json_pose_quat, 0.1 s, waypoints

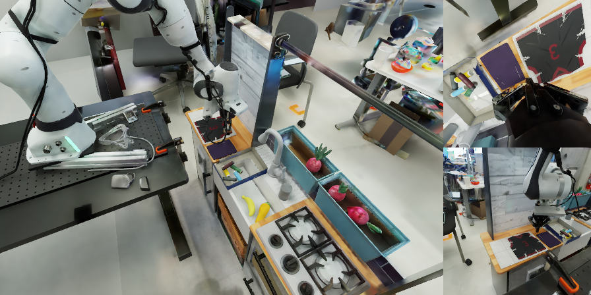R 597 -27 47, 1 1 -100, 40 92 1, 1. Camera 272 -754 811, 25 63 -74, 93 -38 0
{"arm": {"position": [0.597, -0.027, 0.047], "rotation": [0.003, 0.206, 0.979, 0.006], "gripper": 0.001}}

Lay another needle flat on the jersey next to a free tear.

{"arm": {"position": [0.590, 0.063, 0.067], "rotation": [-0.003, 0.392, 0.920, 0.000], "gripper": 0.000}}
